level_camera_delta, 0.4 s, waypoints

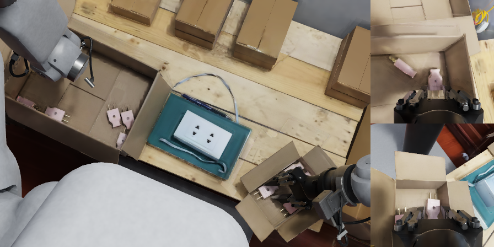R 196 1229 87, -53 85 1, -50 -32 81, 32. L -269 1232 413, -9 94 32, 53 -22 82, 28. Camera 1256, 0 98 19, 100 0 0

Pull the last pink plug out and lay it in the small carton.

R503496501500500500499 L502492496500500500472
